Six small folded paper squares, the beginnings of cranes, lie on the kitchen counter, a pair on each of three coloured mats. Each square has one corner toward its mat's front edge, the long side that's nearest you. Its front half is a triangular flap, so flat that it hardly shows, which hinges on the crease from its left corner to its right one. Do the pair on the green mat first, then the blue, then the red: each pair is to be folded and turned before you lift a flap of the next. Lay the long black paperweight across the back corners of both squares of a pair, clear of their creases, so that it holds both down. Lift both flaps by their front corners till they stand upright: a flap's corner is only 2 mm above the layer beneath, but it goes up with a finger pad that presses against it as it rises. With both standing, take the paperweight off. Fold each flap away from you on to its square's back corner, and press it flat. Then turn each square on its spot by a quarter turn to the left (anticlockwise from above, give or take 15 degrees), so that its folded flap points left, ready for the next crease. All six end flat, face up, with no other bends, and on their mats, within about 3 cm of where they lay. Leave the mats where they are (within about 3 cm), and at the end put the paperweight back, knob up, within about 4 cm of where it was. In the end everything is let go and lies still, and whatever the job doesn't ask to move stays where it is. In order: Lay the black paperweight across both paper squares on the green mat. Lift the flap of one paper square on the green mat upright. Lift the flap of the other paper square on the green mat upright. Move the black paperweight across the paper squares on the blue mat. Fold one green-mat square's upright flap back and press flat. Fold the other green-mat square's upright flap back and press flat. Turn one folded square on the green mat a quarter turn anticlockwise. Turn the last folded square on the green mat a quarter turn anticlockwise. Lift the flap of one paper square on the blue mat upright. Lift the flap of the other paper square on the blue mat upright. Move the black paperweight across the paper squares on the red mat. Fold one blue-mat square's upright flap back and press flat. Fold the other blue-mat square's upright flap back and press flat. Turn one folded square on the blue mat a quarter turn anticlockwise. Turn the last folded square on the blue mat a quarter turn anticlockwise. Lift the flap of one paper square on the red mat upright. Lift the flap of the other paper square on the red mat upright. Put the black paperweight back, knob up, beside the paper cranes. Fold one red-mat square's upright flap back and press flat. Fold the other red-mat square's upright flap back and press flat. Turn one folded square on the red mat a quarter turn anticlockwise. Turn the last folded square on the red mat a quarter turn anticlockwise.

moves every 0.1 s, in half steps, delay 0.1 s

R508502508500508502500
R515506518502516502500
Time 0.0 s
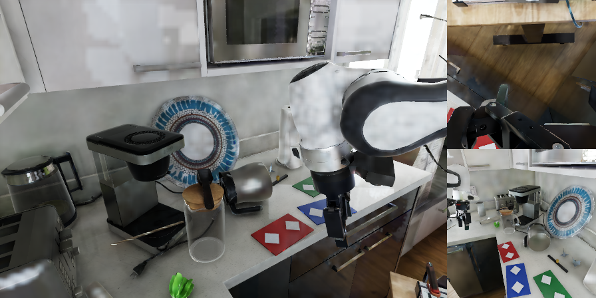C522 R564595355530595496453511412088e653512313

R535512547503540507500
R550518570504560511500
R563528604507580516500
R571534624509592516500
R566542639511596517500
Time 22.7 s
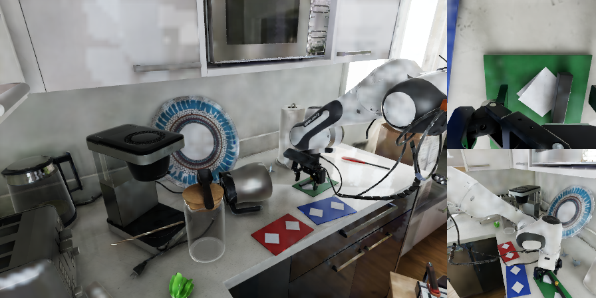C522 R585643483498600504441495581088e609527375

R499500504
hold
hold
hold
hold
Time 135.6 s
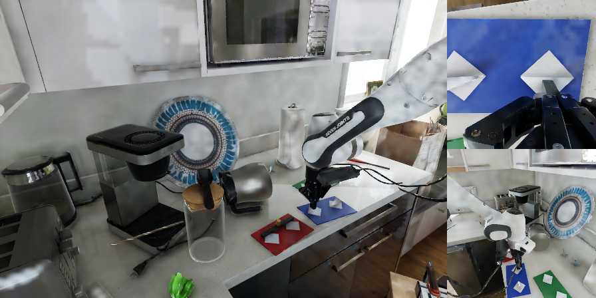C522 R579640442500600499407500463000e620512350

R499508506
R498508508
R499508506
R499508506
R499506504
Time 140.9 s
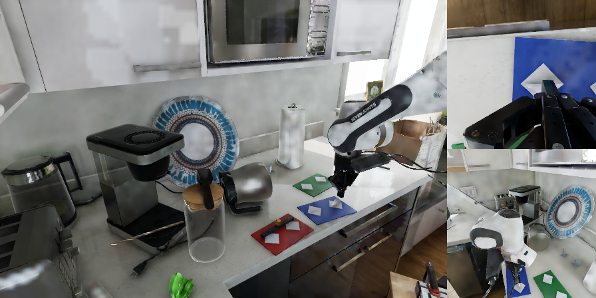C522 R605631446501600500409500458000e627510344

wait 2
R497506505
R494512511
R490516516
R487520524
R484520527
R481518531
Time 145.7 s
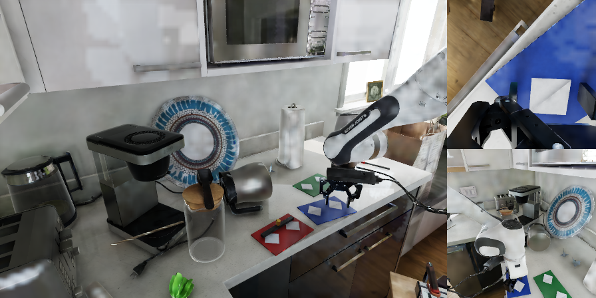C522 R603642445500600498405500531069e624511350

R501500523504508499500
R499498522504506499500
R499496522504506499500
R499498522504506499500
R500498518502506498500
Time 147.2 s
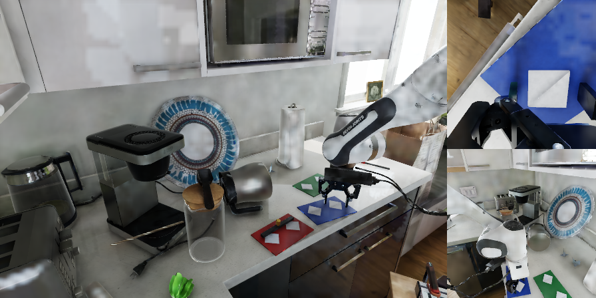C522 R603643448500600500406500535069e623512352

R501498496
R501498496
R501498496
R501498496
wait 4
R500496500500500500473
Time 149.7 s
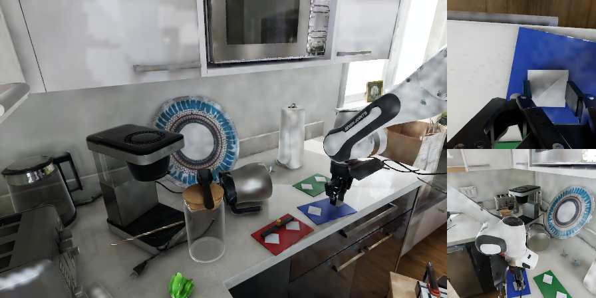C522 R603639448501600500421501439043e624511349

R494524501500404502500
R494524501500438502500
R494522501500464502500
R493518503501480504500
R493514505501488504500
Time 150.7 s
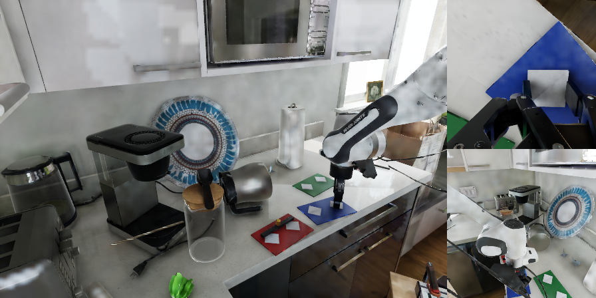C522 R603642448501600499461499408043e624512351

R499502504
hold
hold
hold
hold
R500498500500500500526
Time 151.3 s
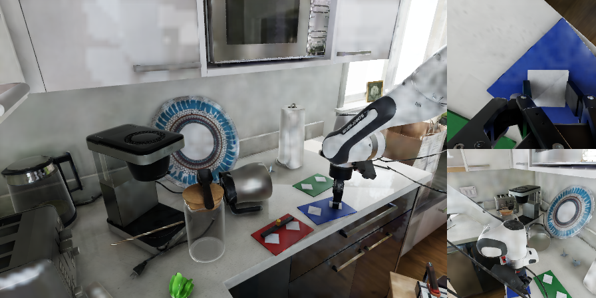C522 R603642448500600499461499408043e624512351

R500498500500500500526
R500490500500500500523
R500480500500500500514
R495480497500512500500
R489480495500524500500
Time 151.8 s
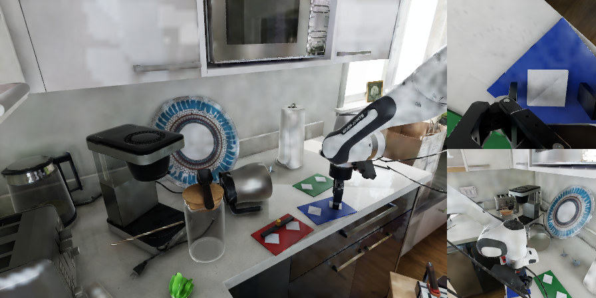C522 R603642448500600500461500408069e624512351

R474484488500558500500
R457488480500586498500
R440490473498612498500
R432490467498628498500
R434492465498632498500
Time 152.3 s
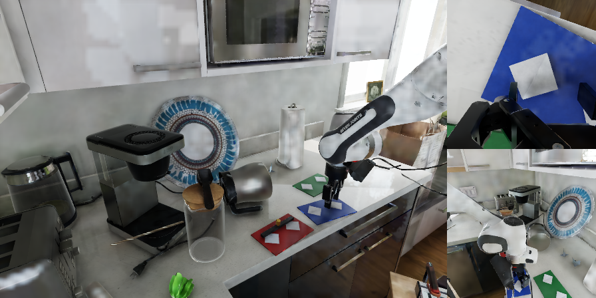C522 R597641447499600500426500433069e623512350

R453490471498600498500
R457490470498604498500
R457492470498610498500
R452492467498622498500
R456498468499604496500
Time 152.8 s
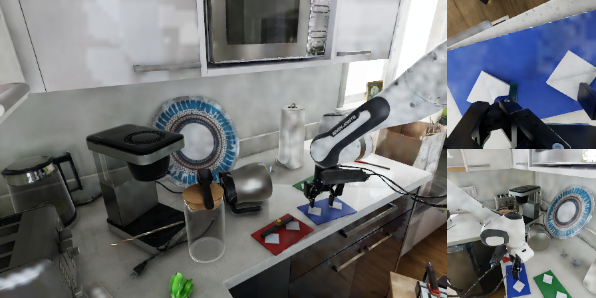C522 R586641443499600500400499497069e621512349

R463504471499586496500
R480510479499554496500
R495514485499532496500
R504514491501516496500
R506512493501510496500
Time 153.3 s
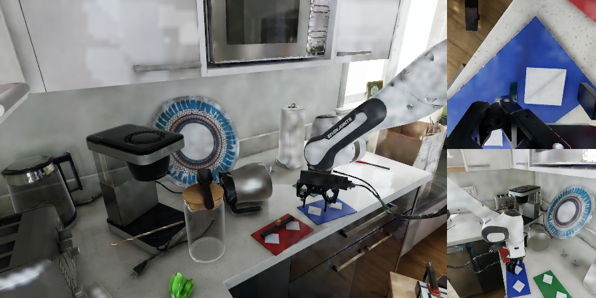C522 R580642440498600500407499537069e620512349

R505508495501508496500
R503506495501506496500
R503504495501504496500
R503504495499504496500
R503504495
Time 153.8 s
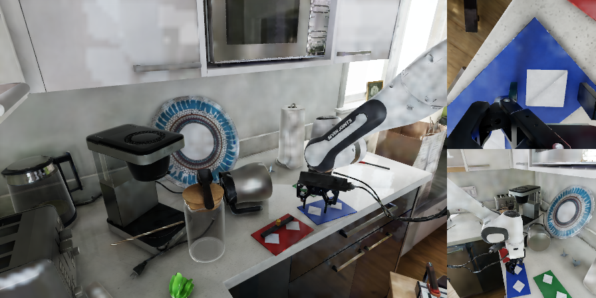C522 R580642440499600500408499540069e620512349

R501502496
hold
hold
hold
hold
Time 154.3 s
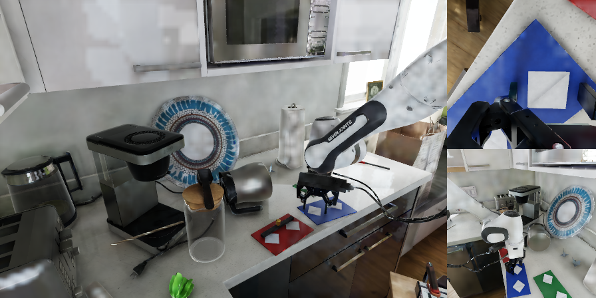C522 R580643440500600500409500541069e620512349

hold
R502500498500500500473
R502500498500500500473
R502500498500500500478
R502500498500500500487
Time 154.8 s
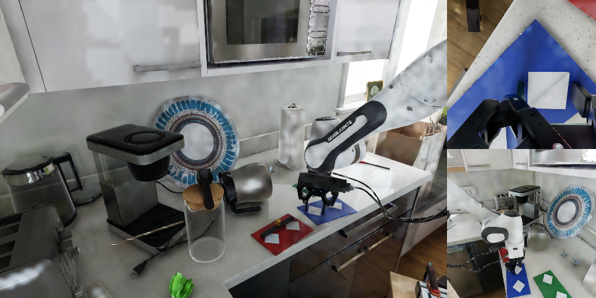C522 R580643440500600500409500541050e620512349

R505502497
R505502497
R505492497
R505482497
R505478497498470500500
R504474499500438500500
R501476504500398500500
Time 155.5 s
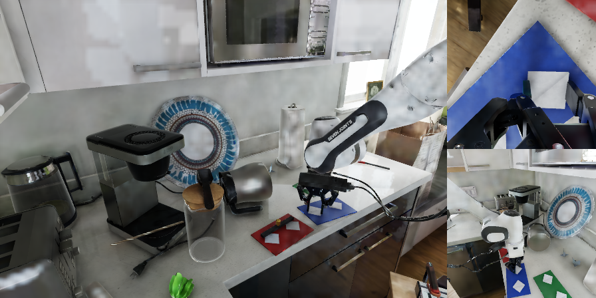C522 R580642439501600500406501535043e620512349

R501478506500370502500
R499482506500354502500
R498484508500346502500
R496488507502346502500
R496492509502346502500
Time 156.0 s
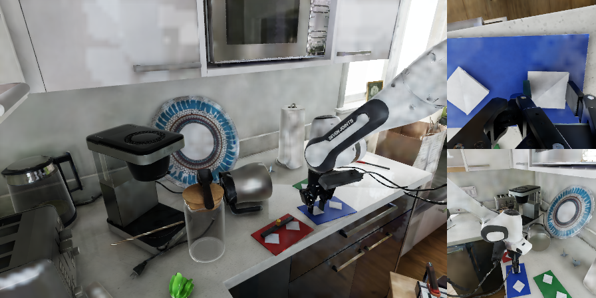C522 R581642439501600499409501458043e620511348

R496498507502372502500
R494506507501398504500
R494506507501436504500
R494504509501464504500
R494500511503482505500
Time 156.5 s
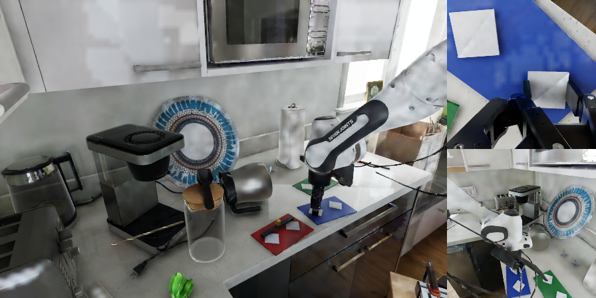C522 R581642438502600499455500411043e620511348

R492500510503488505500
R492500510503492505500
R490500510503492505500
R490500510503496505500
R492500508
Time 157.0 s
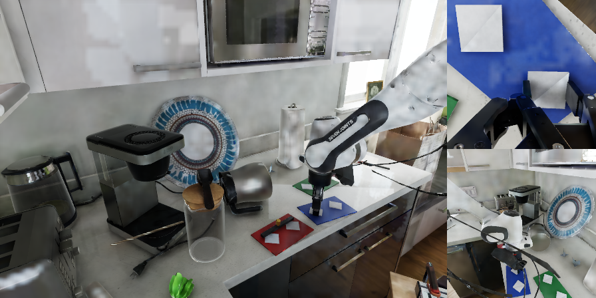C522 R581642439501600499460500408043e620512348

R492500507
R495498503
hold
hold
hold
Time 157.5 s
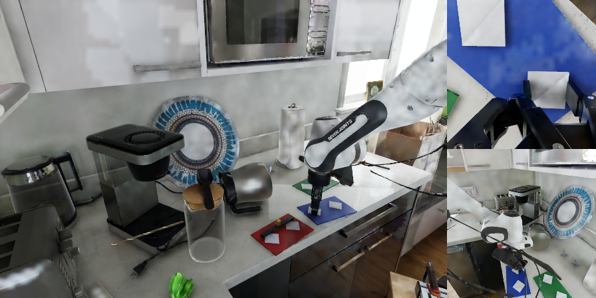C522 R580642440500600500461500408043e620512349

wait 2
R500498500500500500540
R500498500500500500540
R500478500500500500540
R500456500500500500533
R500432500500498500524
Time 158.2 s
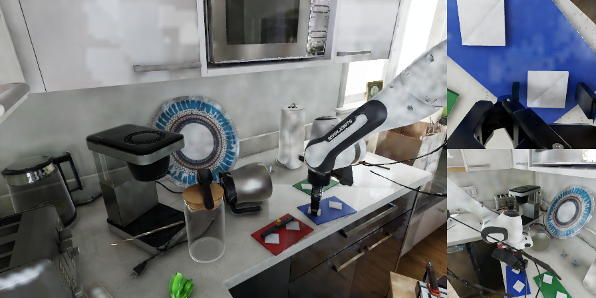C522 R580642440500600500461500408069e620511348

R501414496498498498514
R486428481498478498505
R470450467499458496500
R439474442501420496500
R414488424503392495500
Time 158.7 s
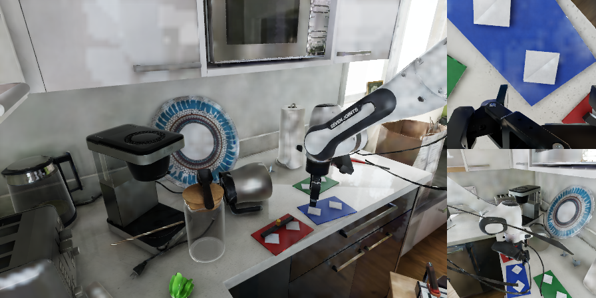C522 R576632439498600502473501404088e622510343

R403496411503376495500
R399496408505370495500
R424508426507392497500
R446518445506414499500
R478544469506446499500
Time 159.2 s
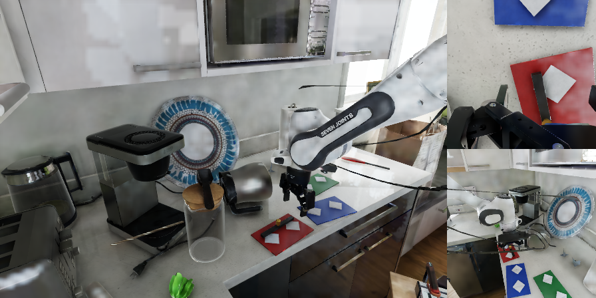C522 R556632425497600502543503410088e620510340

R500564484504470499500
R508566493502486498500
R509560498500494498500
R503544503
R500528508
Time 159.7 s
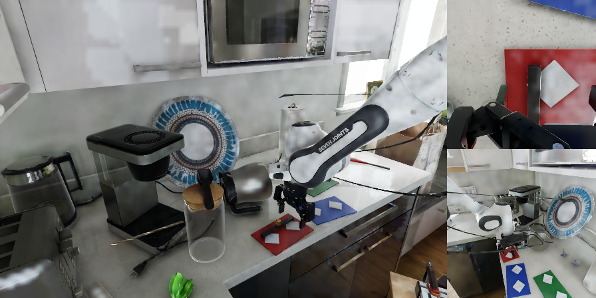C522 R554641422497600503557504418088e618511343

R501516506
R501508506
R501502504
R501502504
R501502504
R501502504
R501502504
R501502504
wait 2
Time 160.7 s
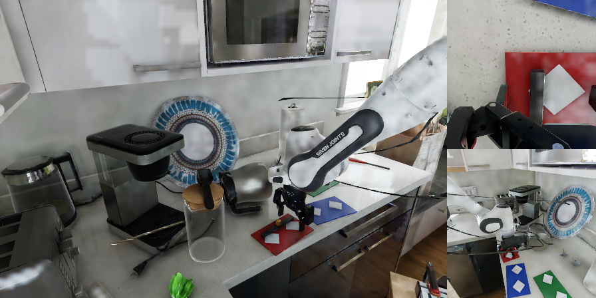C522 R554644423497600503558504419088e616511345

hold
hold
hold
R500498502500500498489
R500498502500500498489
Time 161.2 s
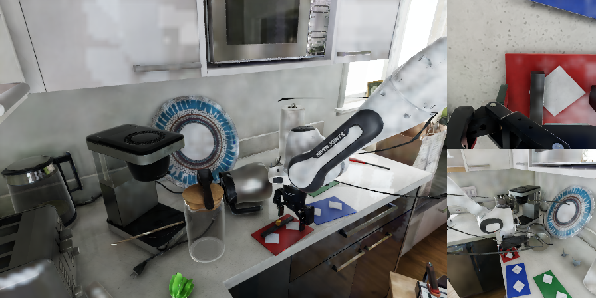C522 R554644423497600503558504419086e616511345

R497494503502500500493
R495488503
R495482505503502503500
R494476507
R497478503
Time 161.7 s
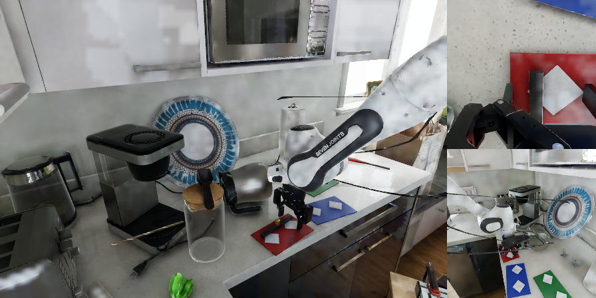C522 R553643424497600504559505419078e616511345

R498482500
R501486496
R503488495
R504488493
R504488493
R504490493
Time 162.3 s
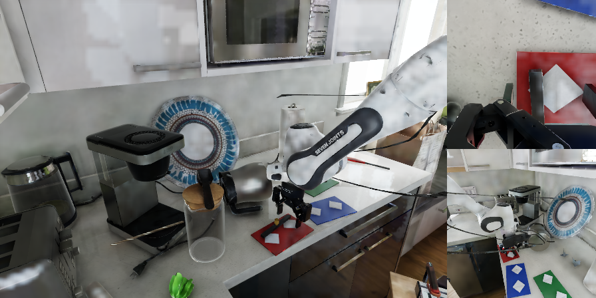C522 R552642425496600505559506419078e616511345

R504492493
R506496491
R506500489
R506502491
R504504493
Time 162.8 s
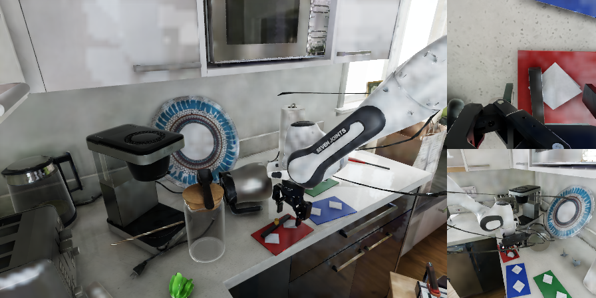C522 R553640425496600505558507419078e617511344

R503502495
hold
hold
hold
hold
